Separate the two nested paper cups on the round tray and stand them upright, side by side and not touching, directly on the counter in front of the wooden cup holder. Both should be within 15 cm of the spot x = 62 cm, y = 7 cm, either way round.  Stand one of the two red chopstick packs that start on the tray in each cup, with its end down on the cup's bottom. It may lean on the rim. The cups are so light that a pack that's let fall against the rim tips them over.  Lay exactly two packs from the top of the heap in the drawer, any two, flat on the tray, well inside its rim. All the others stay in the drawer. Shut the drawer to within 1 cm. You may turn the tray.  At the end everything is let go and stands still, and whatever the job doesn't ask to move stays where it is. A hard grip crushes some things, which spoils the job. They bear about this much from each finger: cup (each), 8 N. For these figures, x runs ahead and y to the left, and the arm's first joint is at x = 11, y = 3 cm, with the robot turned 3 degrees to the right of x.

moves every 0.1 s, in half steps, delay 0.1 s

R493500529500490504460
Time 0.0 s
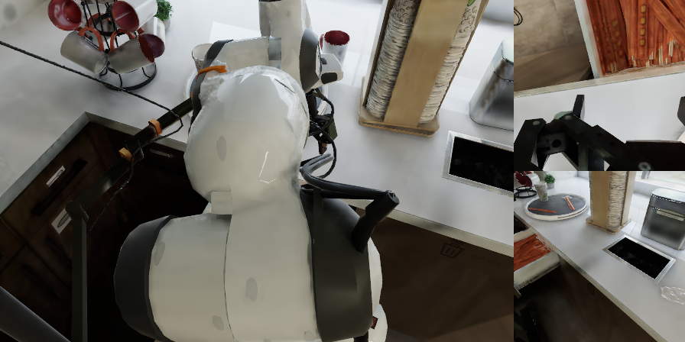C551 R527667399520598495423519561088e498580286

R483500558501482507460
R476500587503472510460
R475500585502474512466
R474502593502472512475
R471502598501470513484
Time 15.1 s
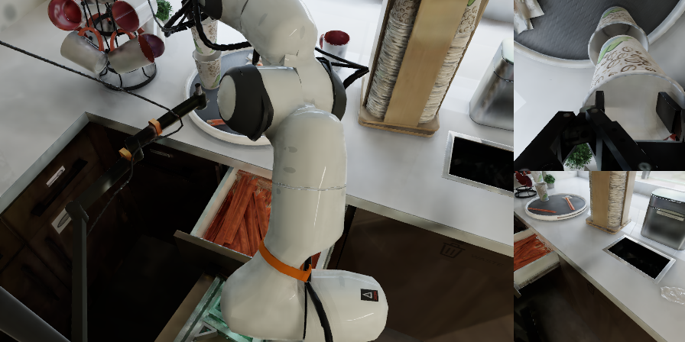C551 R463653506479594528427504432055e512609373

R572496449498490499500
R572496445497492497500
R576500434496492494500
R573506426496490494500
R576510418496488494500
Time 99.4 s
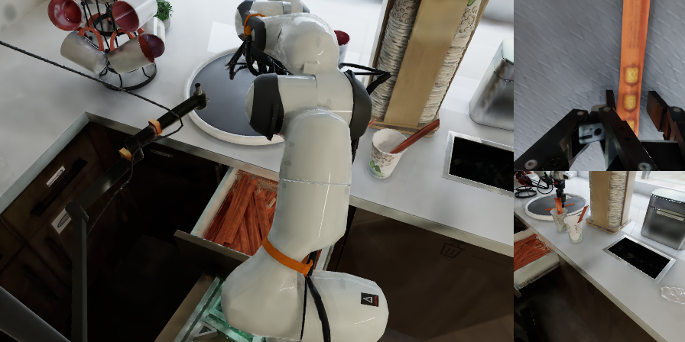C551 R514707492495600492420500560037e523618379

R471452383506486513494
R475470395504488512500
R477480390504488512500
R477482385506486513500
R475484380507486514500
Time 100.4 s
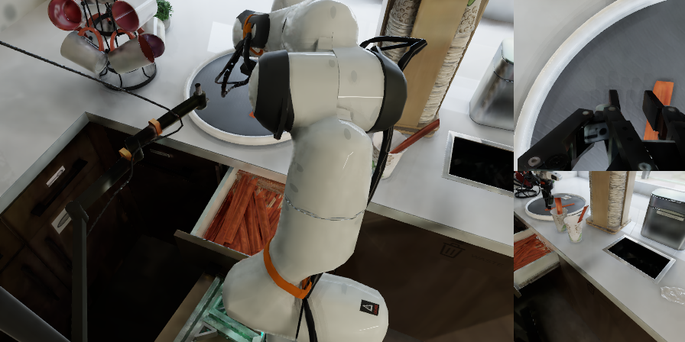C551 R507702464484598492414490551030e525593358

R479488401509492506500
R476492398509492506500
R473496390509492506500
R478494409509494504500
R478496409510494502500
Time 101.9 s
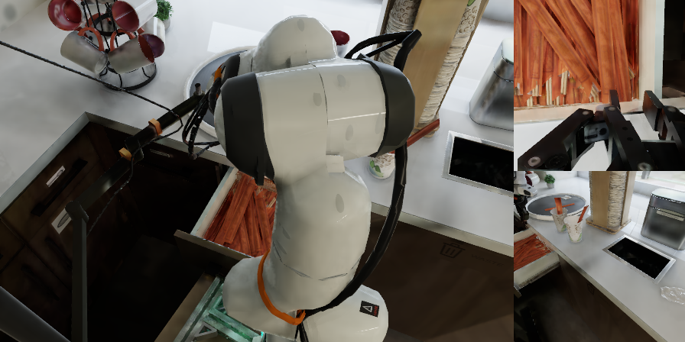C551 R493711422480598491411486544030e516578331

R485538440509494504500
R486546445509494504500
R485552451510492506500
R484562453512492509500
R488556461510492508500
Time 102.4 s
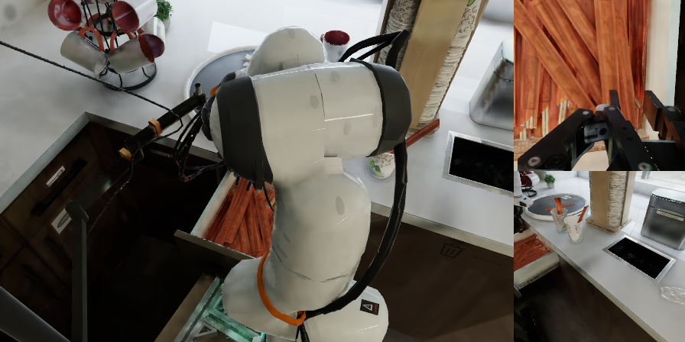C551 R489721412477597492411482541030e515578331

R492556471509494506500
R496550483507496503500
R496546490508496501500
R497540492508496501500
R497534492508498501500
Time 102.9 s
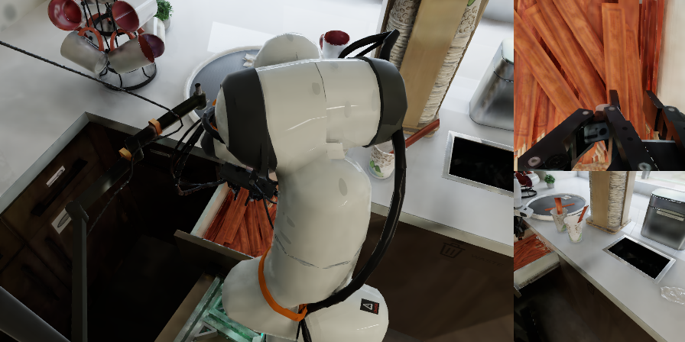C551 R488731407474596493411478539030e516580336

R499526493506498500500
R500522494506498500500
R500518494506498500500
R500518496506498500500
R500518496506498500500
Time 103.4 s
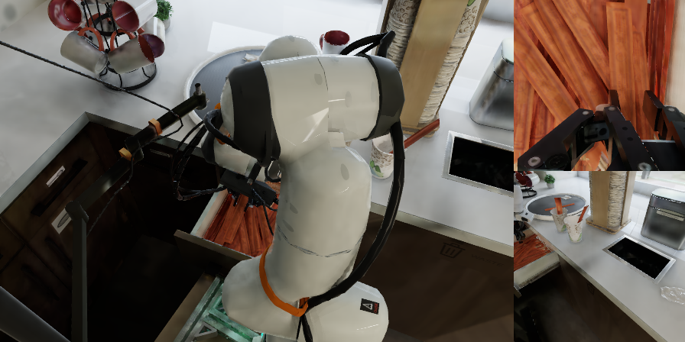C551 R487736406473596493411477539030e517582341

R501512498507498499500
R501508498507498499500
R500502500507498499500
R500498500509498499500
R502496501509498499500
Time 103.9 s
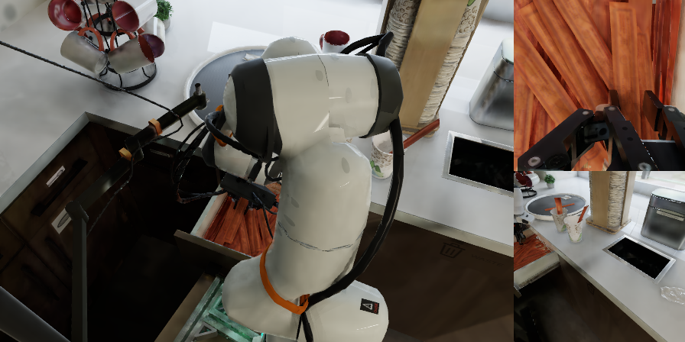C551 R487738406472596493411477539030e518583344

R502496501507498499500
R503498497
R504498495
R504496495
R504496495
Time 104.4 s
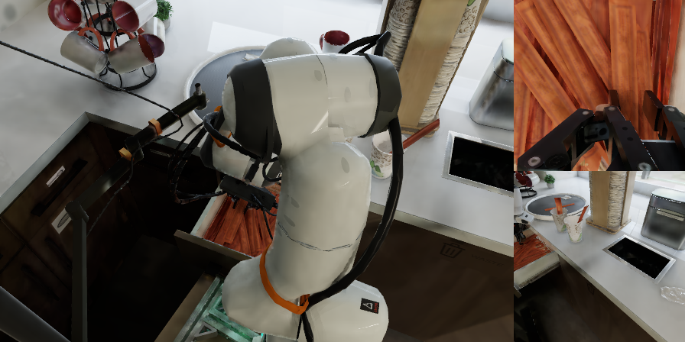C551 R487739406473596495410476538030e517583343

R503494497
R503494499
R502494501
hold
hold
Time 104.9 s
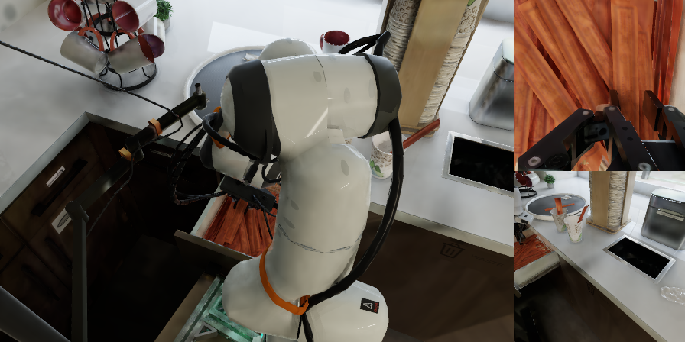C551 R487738406473596496410476537030e517583343

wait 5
R494514500
R487526501
R488534502
R490540504
R499534508
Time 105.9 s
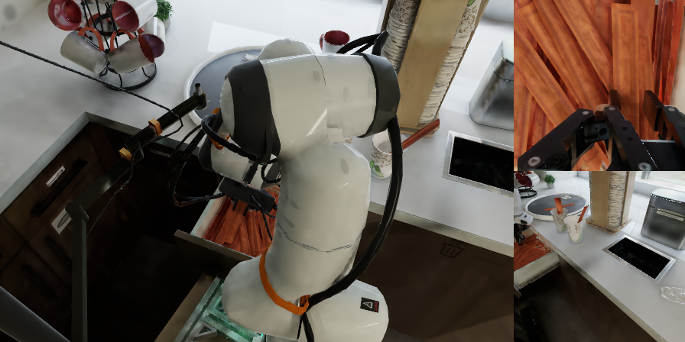C551 R486739405473596495410477537030e517583343

R504526510
R513518510
R518514509
R516512509
R519512506503498499500
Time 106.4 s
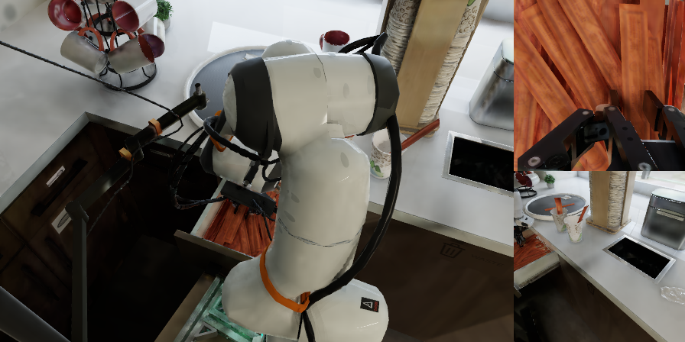C551 R488742404473596494410477538030e517584346

R523512503501498496500
R526512500500498494500
R529514499496496483500
R531516497490496472500
R525520497486496464500
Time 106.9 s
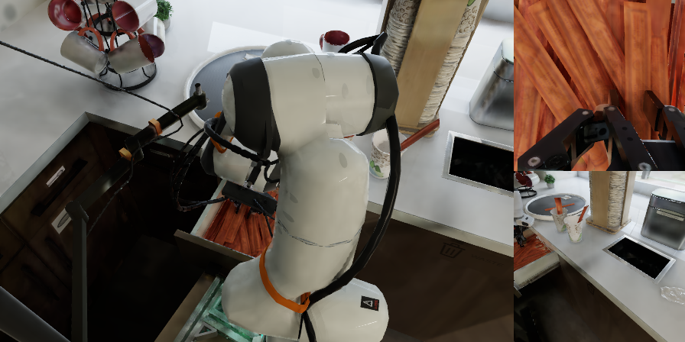C551 R489742404477597494409481536030e517584345

R520524497484498464500
R519524497487500473500
R519526497491502484500
R519526497492502493470
R519526497491502494470
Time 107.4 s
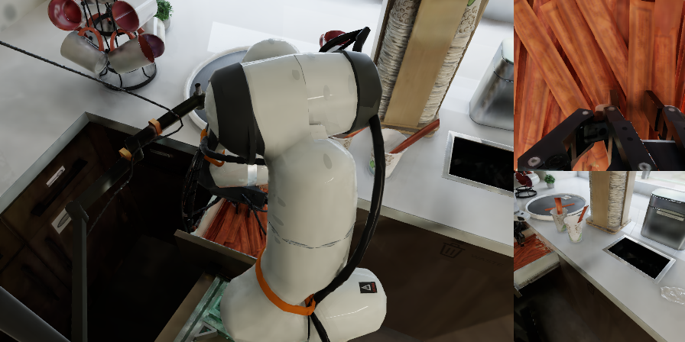C551 R489741405493599490406497534029e512584345

R521526496493502495472
R523528496493504495482
R519526497494502498490
R512528496494502498500
R510528496494502498500
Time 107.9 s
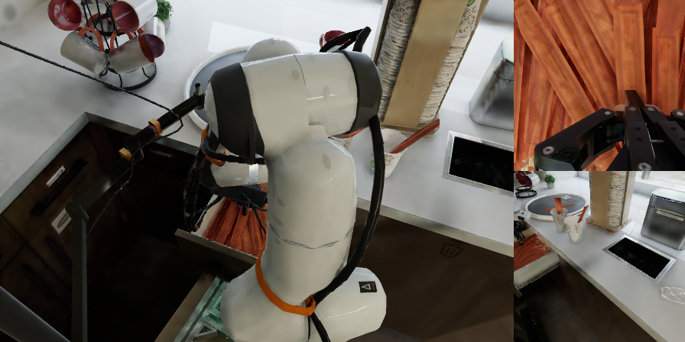C551 R490741405494599489406498535000e512584345

R510528496494502498500
R510528496494500498500
R510528496494500498500
R510528496494500498500
R510528496494500498500
R510528496494500498500
R510528496494500498500
R510528496494500498500
R510528496494500498500
R510528496494502498500
R510528496494502498500
R510528496494500498500
R510528496494500498500
R505508498496500499500
R501490498500500500500
R499486493498496499528
R496484488498492499528
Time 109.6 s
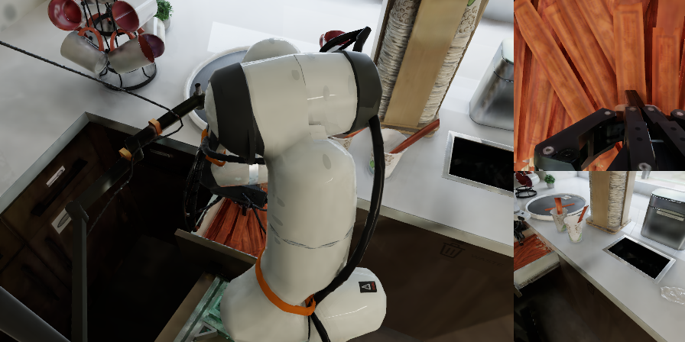C551 R490741405494599489406499535001e512584344

R496482483496488499526
R492482482498486499517
R490480481498484499508
R491482484498486499500
R492482488500488500500
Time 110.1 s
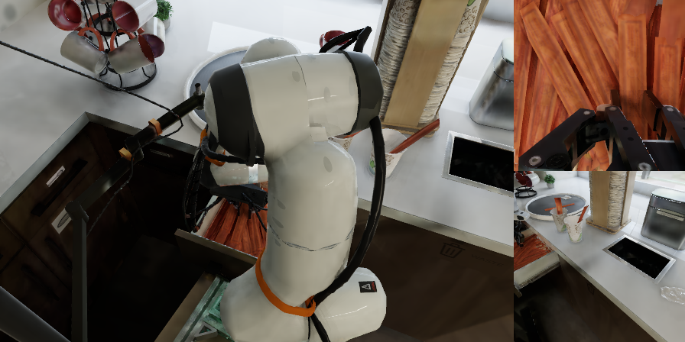C551 R490740402495599486405500531028e512583343

R494484493500490500500
R496486494502492501500
R496488494502492501500
R495488496502494501500
R497490497
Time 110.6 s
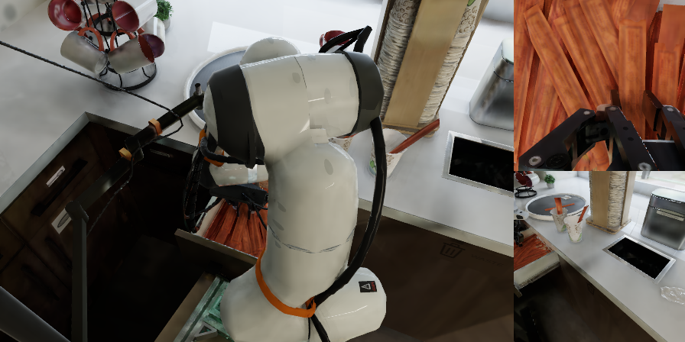C551 R490739402496599486404500529028e512583342

R499492497
R503496499
hold
R504502501
hold
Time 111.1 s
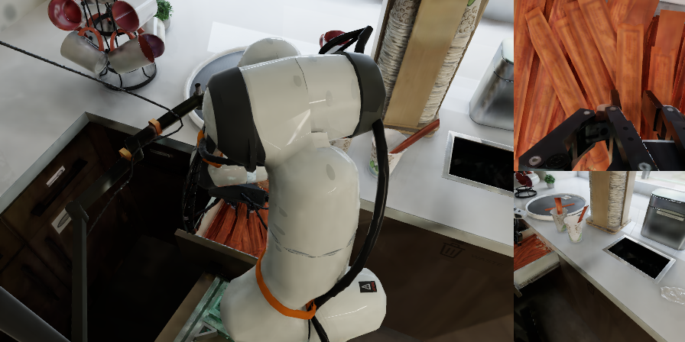C551 R489738401496599486404500527028e512582341

hold
hold
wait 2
R497512501
R497522501
R497528503
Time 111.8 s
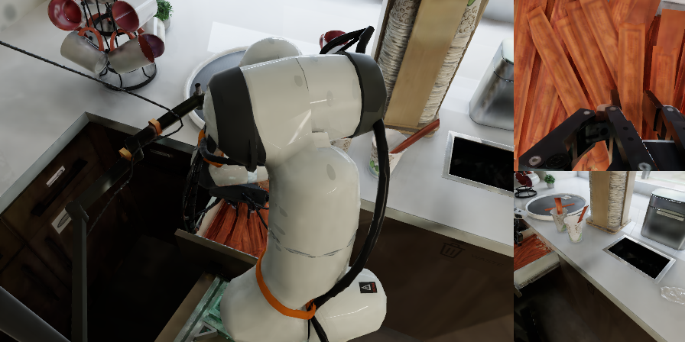C551 R489738401496599486404500527028e512582341

R496532505
R496532509
R496530516
R495530517
R495530517
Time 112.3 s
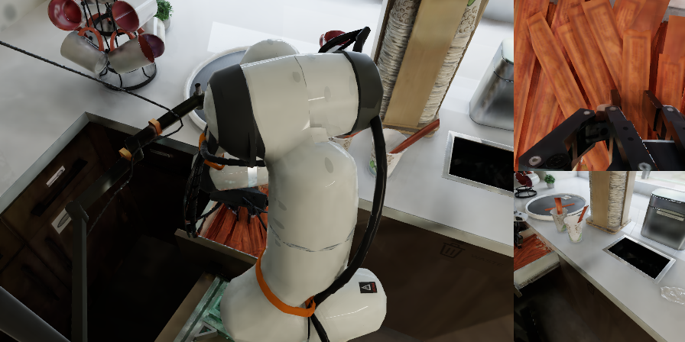C551 R490742399496599484403501526028e512583343

R494526519
R496520520
R496516520504502500472
R497516518504502500472
R497516518504502500474
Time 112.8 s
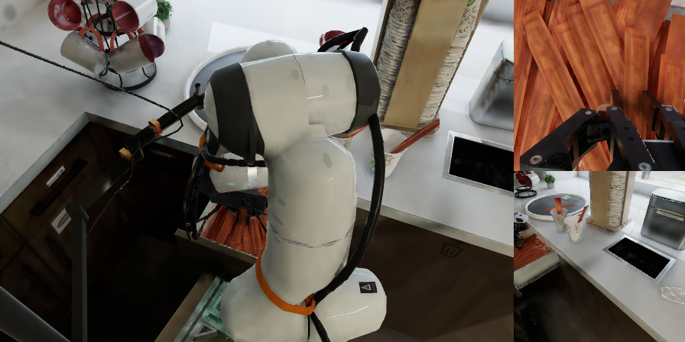C551 R489743399496599484403500526021e512584345

R497514518504504500483
R498514516503504499490
R499516513503504499492
R499516513503504499493
R499516513503504499493
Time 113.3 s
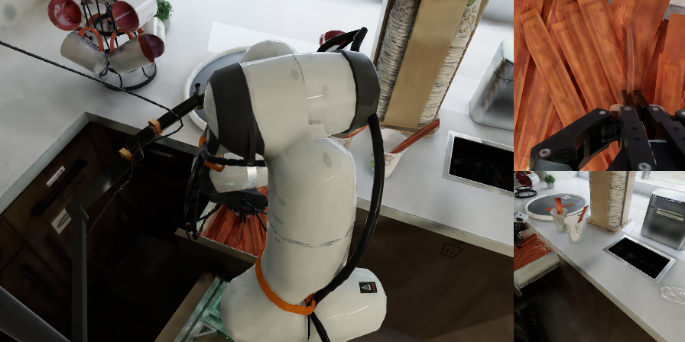C551 R489743400496599485403500525007e512584345

R499516513
R499516513
R499516513
R499516513
R499516513
R499516513
R499516513
R499516513
R499516513
R499516513
R499516513
R499516513
R495492502497500501493
R488466491491496501493
R477448467479486504493
R465430443467476506493
R464414434467470508493
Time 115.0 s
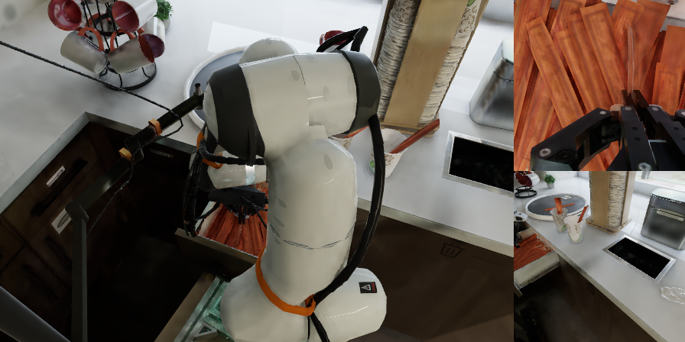C551 R488741397497598478402502521007e512583343

R469404432468466509493
R489396442482468508493
R505392450491470505493
R509384461507478505494
R511380472522486504494
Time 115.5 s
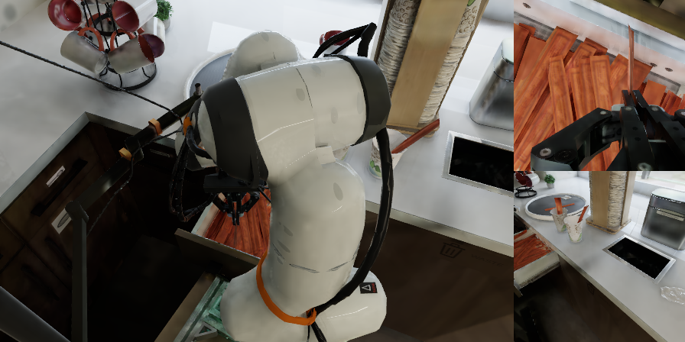C551 R485725388502593464400502500006e512579331

R503378488537498504494
R496376499546506503494
R494408493535506503494
R494444489525506503494
R491476486514506503494
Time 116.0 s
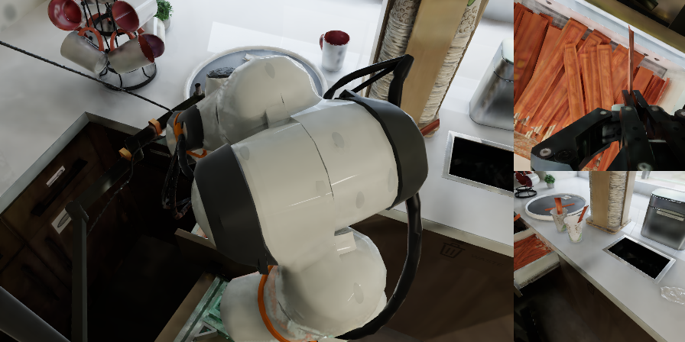C551 R487706389502598482400502497006e513575306

R488496487507506505494
R484504491502506505494
R483504495502504505494
R486502499503504503494
R489500500
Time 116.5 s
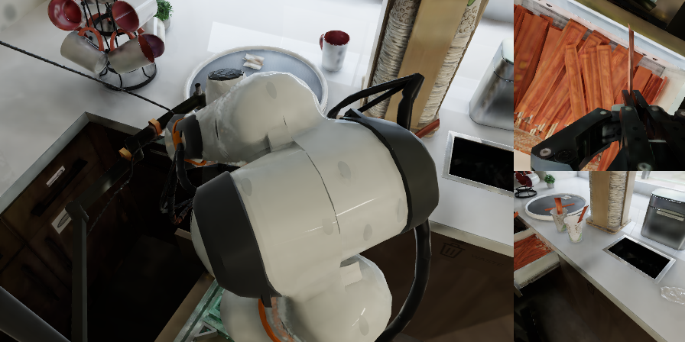C551 R487704387501599485400501498006e513575299

R494498500
hold
hold
hold
hold
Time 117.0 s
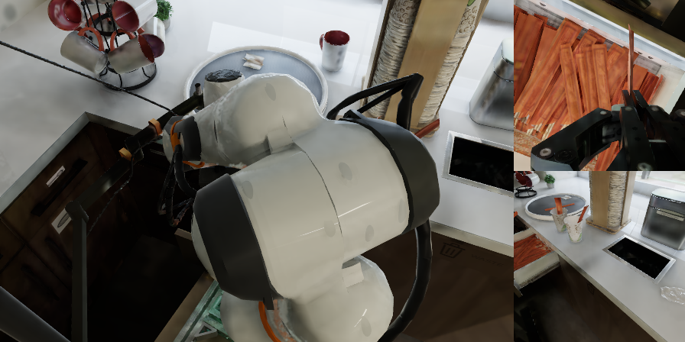C551 R485704387500599486400500499006e513575299

hold
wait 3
R510498528500504504494
R521494556499510508494
R529492583497514512494
R524494579496512511494
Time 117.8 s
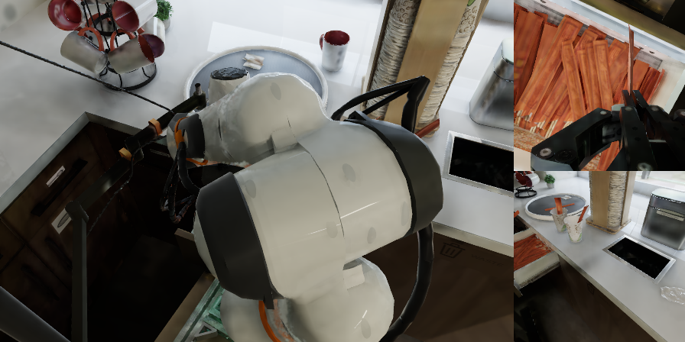C551 R487703390498599488400499503006e514575300

R525498588496512511494
R527502595495512513494
R529500604494512515494
R524502590495508513494
R527504593493508512494
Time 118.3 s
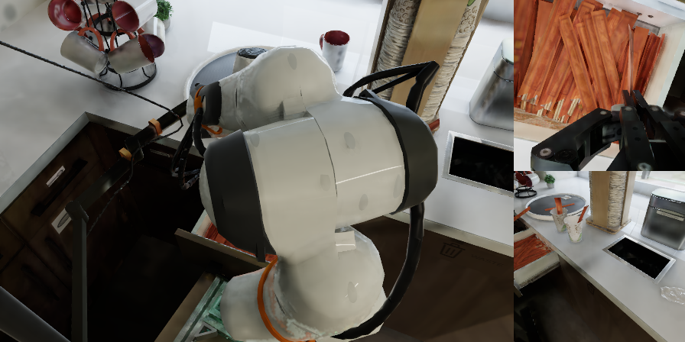C551 R492701404490599489401492514006e515575309

R527504593493508512494
R531500601492510514494
R527500584493508512494
R529500585490508513494
R528500587490508513494
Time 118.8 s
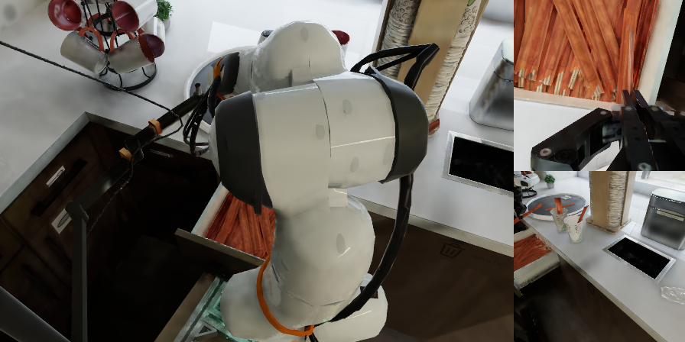C551 R497700419483598491404486523006e516576321

R530498596490508515494
R527500582490506513494
R529502585492506514494
R532504588491508516494
R533502595491508516494
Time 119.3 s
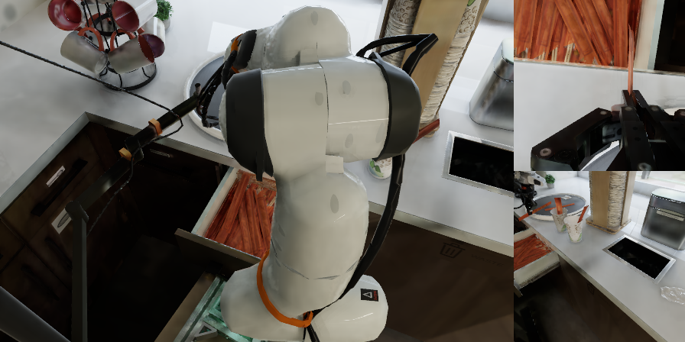C551 R502699433476597491407480532006e518579332

R530504581492506514494
R530506585494506515494
R532508588493508517494
R535506596493510517494
R530506581494508515494
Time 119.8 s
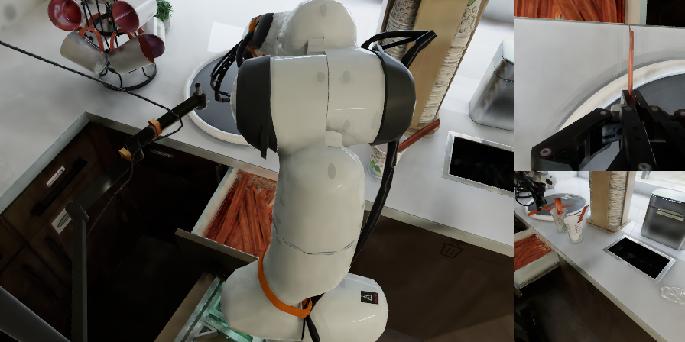C551 R507698447469595494412474540006e520583343

R533508584494510515494
R533510589496512516494
R536510594496514516494
R533510580495512513494
R529516574493512512494
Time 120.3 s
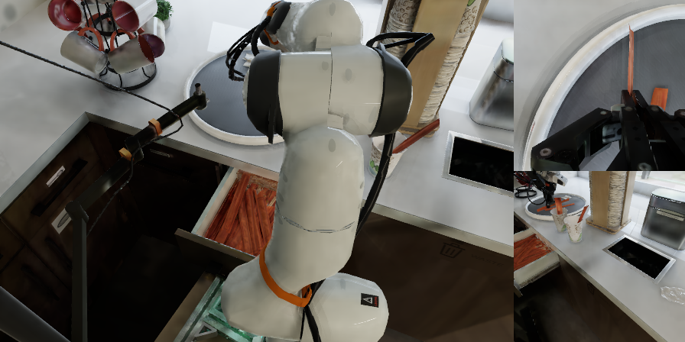C551 R512697461462592498418467547006e524589353

R523520565493510512494
R522520558493510512494
R520520551494508510494
R520518542494508510494
R516514530494504509494
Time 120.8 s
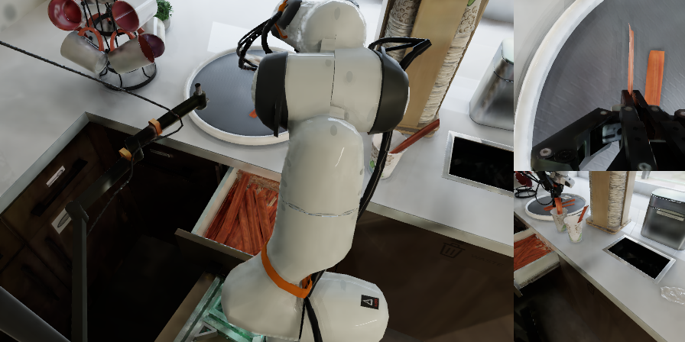C551 R515699472458591501423464553006e526595360

R512518520495502507494
R510520513493502506494
R508524507493500506494
R508526507494500504494
R508528507496500505494
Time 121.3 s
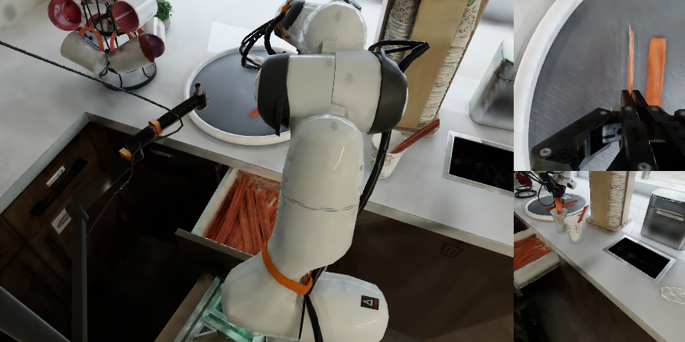C551 R516702474457590501425463555006e527598363

R508524507496500505494
R508518507
R510514508
R509510510499500504531
R509510510499500504531
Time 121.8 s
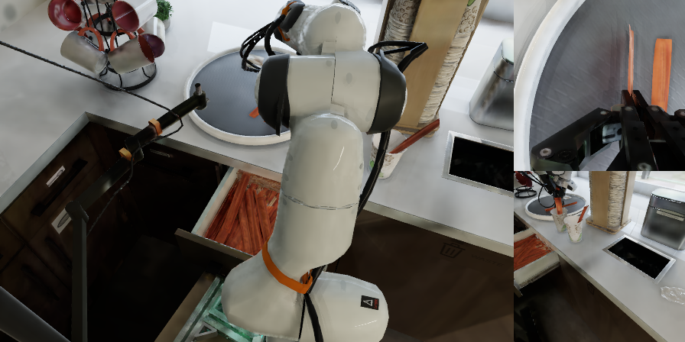C551 R516704474456590500425464555006e527599364

R509510510499500504530
R508510507499500504521
R505508504499500504512
hold
hold
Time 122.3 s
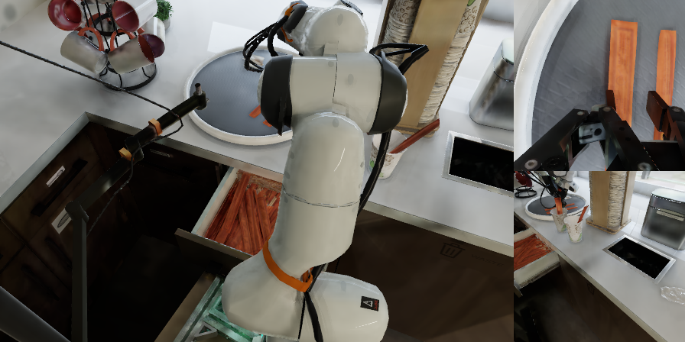C551 R518705475456590500426463556037e528600365

R497496497
R497494497
R499496497
R500498496
R501500496
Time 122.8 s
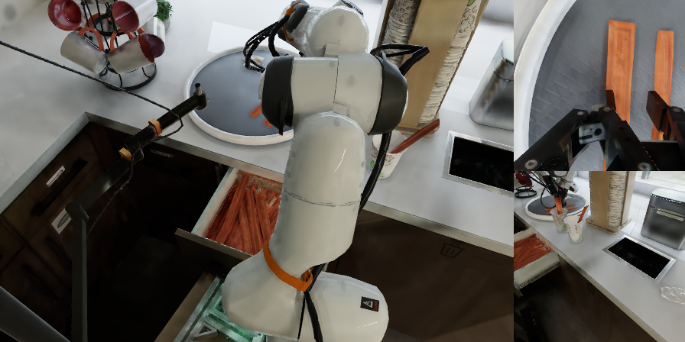C551 R517705475455589500426463556037e529601366

R501500496
R501500496
R501500496
R501500496
R500500496
hold
hold
R500500496
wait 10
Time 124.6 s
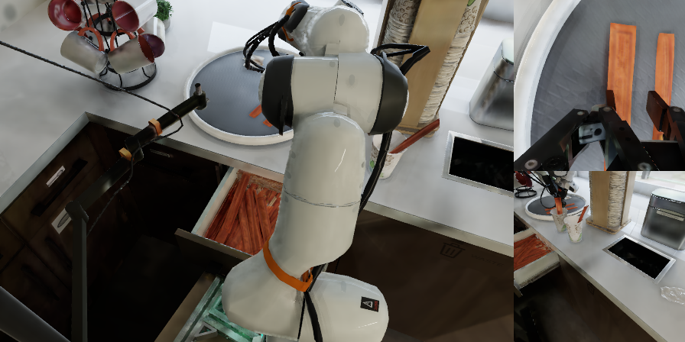C551 R517705475455589499426463555037e528600365

hold
R493470480499498497500
R485438457500498494500
R474442429499498491466
R466458407498496488466
R465484393496496483468
R476502415498498484478
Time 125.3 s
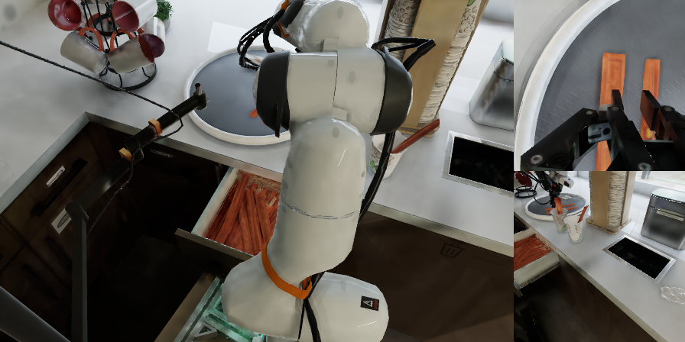C551 R513697467456590499424463554021e526593358

R476512419499500482488
R476516419499502482500
R474516414499502480500
R477510433500502483500
R474508431502502484500
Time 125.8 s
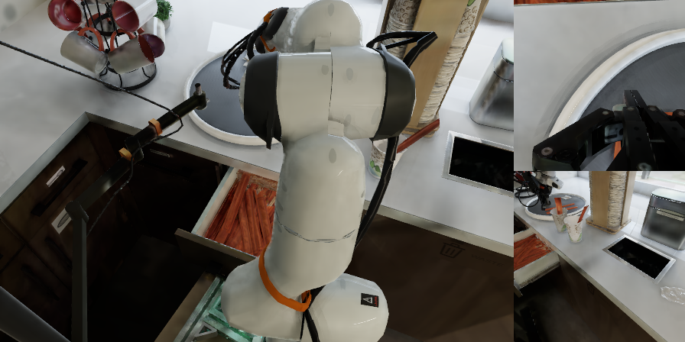C551 R507699451461592496420469552003e522585347

R470508430502502484497
R467512422502502484497
R473508439501502486497
R469508438501502486500
R466510439501502486500
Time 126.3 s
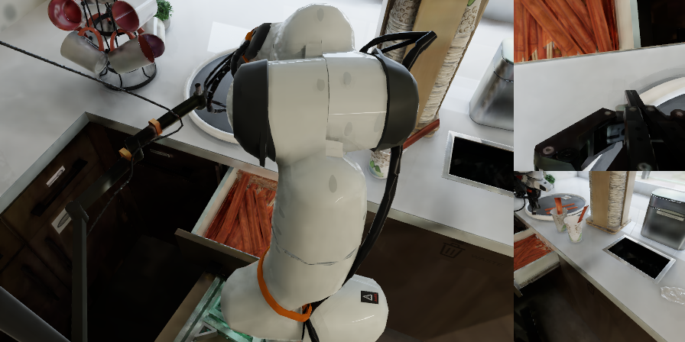C551 R501702437466594494418473551000e519580337

R460514432502502484500
R467510448501502486500
R464510445503502486500
R462510444503502486500
R456512437504500484500
